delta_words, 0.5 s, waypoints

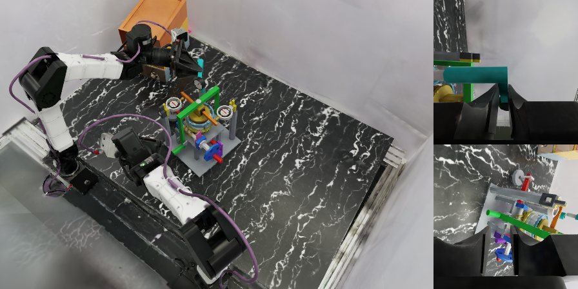R -181 919 558, -20 65 74, 24 -70 68, 30. L -46 813 765, 99 4 -10, 4 -100 4, 12. Camera 1105, 1 85 53, 100 -1 0

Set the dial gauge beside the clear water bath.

R right 0 open 1 L right 1 up 2 near 6 tipaway 2 cw 2 tipright 3 close 12
